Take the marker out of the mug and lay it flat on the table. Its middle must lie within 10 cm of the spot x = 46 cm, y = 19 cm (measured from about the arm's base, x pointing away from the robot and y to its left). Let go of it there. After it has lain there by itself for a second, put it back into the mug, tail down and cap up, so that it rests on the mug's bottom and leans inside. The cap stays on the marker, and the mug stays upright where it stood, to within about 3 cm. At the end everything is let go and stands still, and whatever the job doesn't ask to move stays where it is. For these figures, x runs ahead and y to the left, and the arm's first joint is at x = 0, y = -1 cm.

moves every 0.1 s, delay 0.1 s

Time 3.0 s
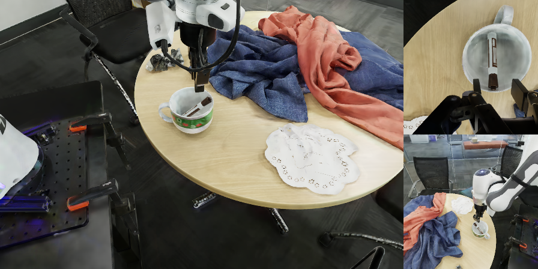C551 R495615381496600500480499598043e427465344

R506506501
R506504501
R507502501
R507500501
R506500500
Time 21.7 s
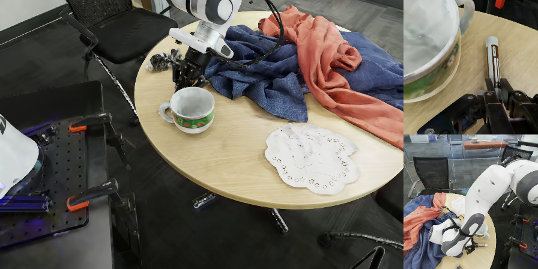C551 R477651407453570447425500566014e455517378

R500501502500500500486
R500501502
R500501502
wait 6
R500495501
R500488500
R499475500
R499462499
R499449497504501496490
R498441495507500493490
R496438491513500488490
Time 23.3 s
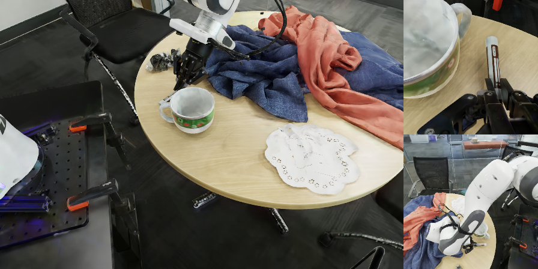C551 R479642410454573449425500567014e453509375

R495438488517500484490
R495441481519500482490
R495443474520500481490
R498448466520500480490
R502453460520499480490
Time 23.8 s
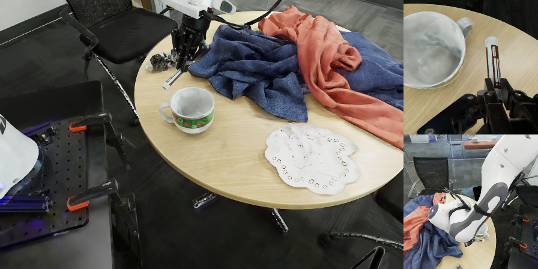C551 R483623410471591469426500568014e443485363

R506461454521499480490
R508469453520498481490
R503478460515498486490
R501484464511498488490
R501488471510498490490
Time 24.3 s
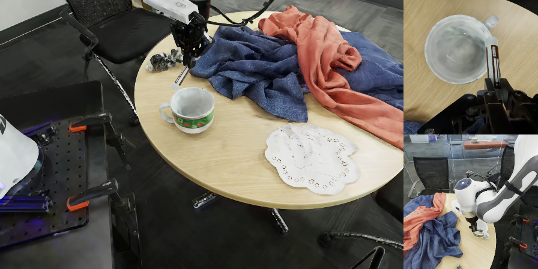C551 R489613398490599491427499568014e430468349

R503491476509498491490
R502493479507498493490
R502495481504497494490
R501496483503497496490
R501497485502497497490
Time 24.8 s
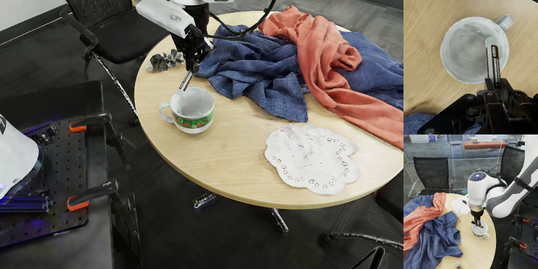C551 R492612393497600499427499568014e426465345

R501498485502498497490
R501498486501498497490
R501500486501498497490
R500501487501498498490
R500500488501498498490
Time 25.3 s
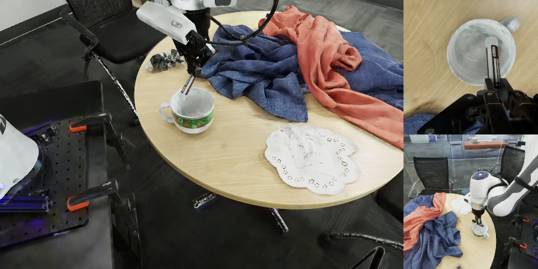C551 R493613390498600500427499568014e426465344

R499500490500498498490
R499499492500498498490
R499499494500497498490
R499499494500497498490
R499499494500497498490
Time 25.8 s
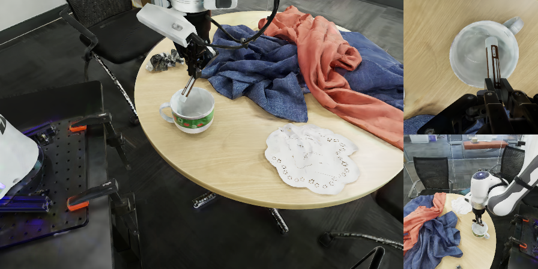C551 R493613389498600500427499568014e426465344

R498499494
R498498495
R499497497
R500497498
R500497499
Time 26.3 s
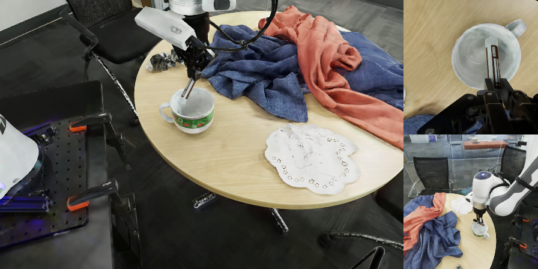C551 R493613387500600500426500567014e425465344

hold
hold
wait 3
R501507501
R501514501
R502526501
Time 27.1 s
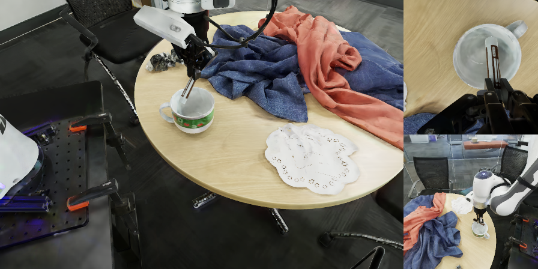C551 R493613387500600499425501566014e426465344

R503538502
R503545503
R503546504
R504538505
R506532506
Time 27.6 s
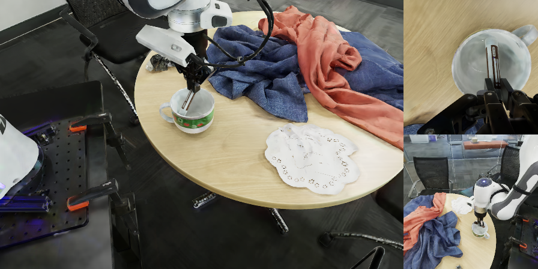C551 R492625386500600499424501565014e432469346

R508526507
R508523507
R507518506
R506517506
R506516506
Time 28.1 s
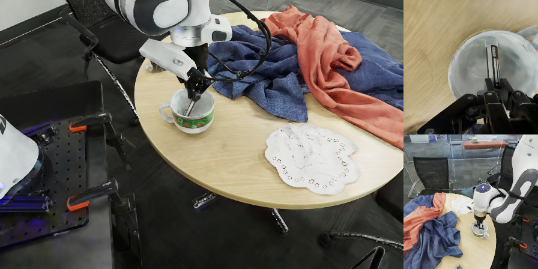C551 R492631386500600499424500565014e438473348

R506516505
R506515505
R506516505
R506516505
R506514505
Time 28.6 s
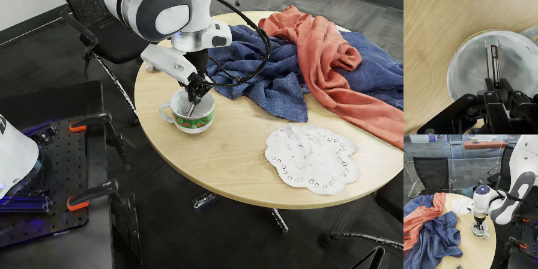C551 R492634386500600499424501565014e440474349

R506512505
R506509505
R505508505
R505507505
R505507505
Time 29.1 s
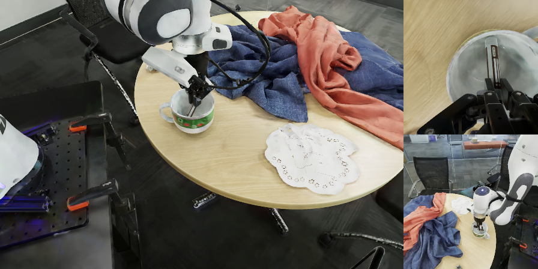C551 R493635386500600499424500565014e441476350

R504507504
R503506503
R502503502
hold
hold
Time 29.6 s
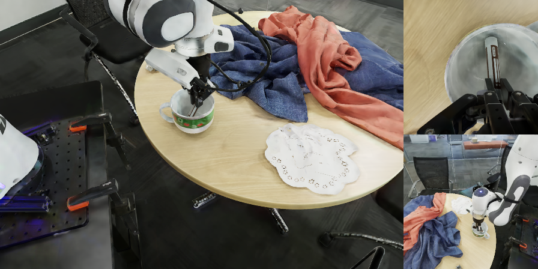C551 R494637387500600500426500567014e443477351

R499498500
R499498499
R499498499
R499498499
R499498499
R499498499
R499498499
R499498499
R499498499
R499498499
R499498499
R499498499
R498499499
R498499499
R498500499
R498500499
R499499499500500500525
R499499500500500500525
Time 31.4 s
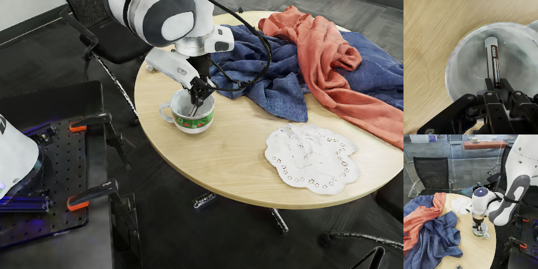C551 R494636387500600500426500567014e443477351

R500498500500500500525
R500498500500500500516
R500494500500500500507
R499490500
R499481500
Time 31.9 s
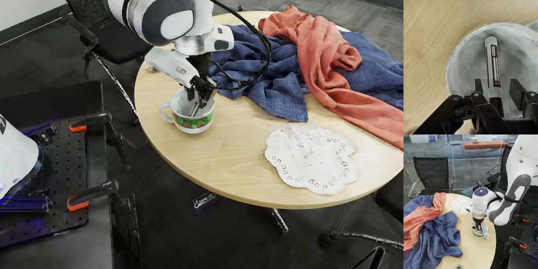C551 R494635387501600500426501567040e441476350

R498475500
R498464500
R497456500
R496450499501500502519
R496446499501500502519
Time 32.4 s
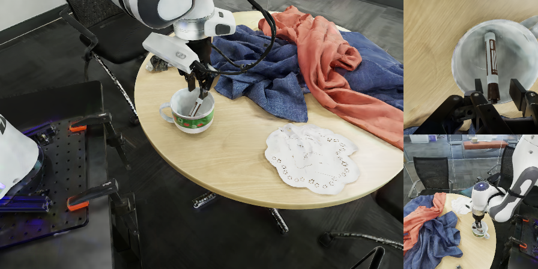C551 R495624388502600499426502567042e434470347

R495450499501500502538
R495455499501499502528
R494467499501499502527
R495476500501499502518
R495487501501499502508
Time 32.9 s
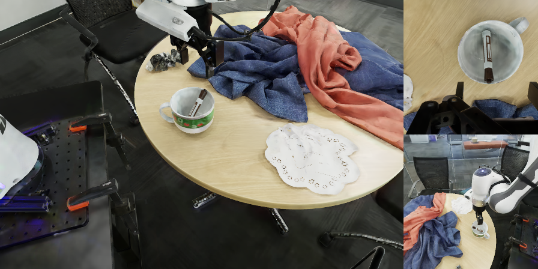C551 R495608387502600499426502567088e422463343

R496495502
R497499502
R497501503
R498501503
R498500503
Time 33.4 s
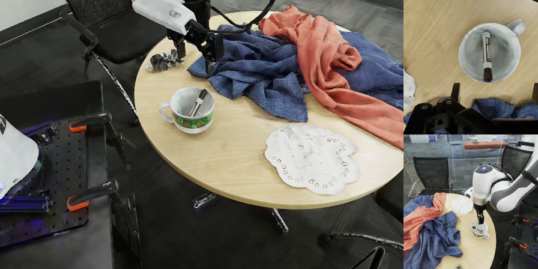C551 R494606387501600499426502567088e420462342

R499500503
R500500502
R501500502
R502500502
R502500501
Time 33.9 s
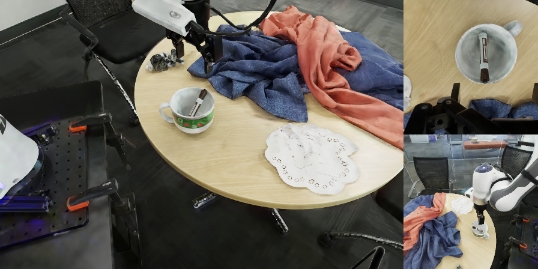C551 R493606387500600500425500567088e420462342

R502500501
R502500501
hold
hold
hold
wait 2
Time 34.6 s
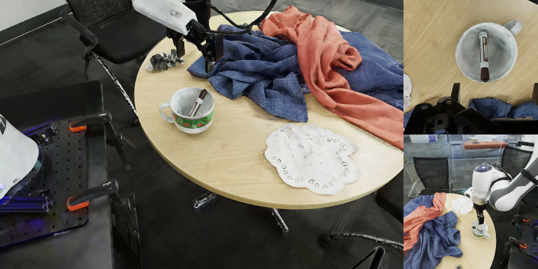C551 R494606387500600500425500567088e420462342

hold
hold
hold
hold
hold
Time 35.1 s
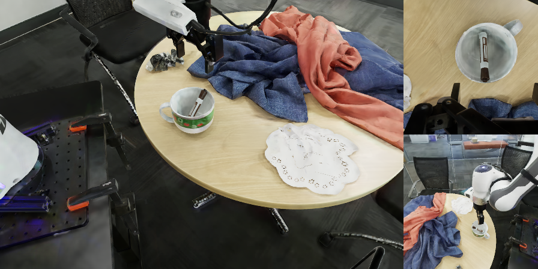C551 R494606387500600500425500567088e420462342

hold
hold
hold
hold
hold
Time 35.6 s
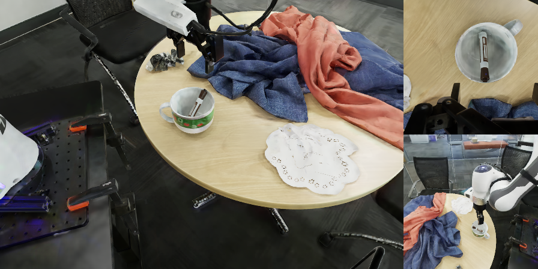C551 R494606387500600500425500567088e420462342

done
